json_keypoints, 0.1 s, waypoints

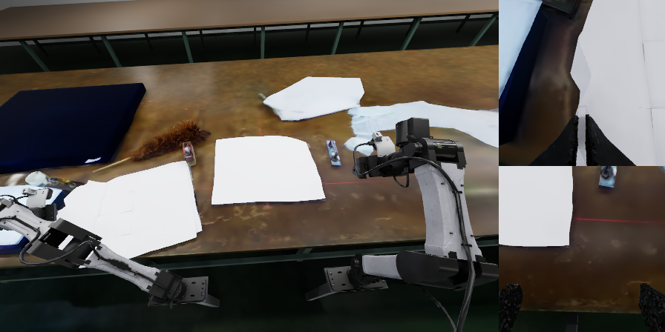R 280 -368 316, 47 2 -88, 1 -100 -2, 94. L 285 840 154, 50 27 -82, 21 -96 -19, 8. Camera -97 47 857, 62 -1 -78, -6 -100 -3
{"right": {"points": [223.6, -370.1, 422.2, 279.3, -310.8, 317.2, 280.5, -424.8, 315.3]}, "left": {"points": [224.8, 807.6, 253.0, 288.0, 826.5, 151.8, 282.0, 853.7, 157.1]}}

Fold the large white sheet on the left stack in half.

{"right": {"points": [223.6, -370.0, 422.3, 279.3, -310.8, 317.2, 280.5, -424.7, 315.4]}, "left": {"points": [225.5, 806.3, 306.1, 294.4, 848.7, 216.9, 289.7, 866.8, 224.1]}}
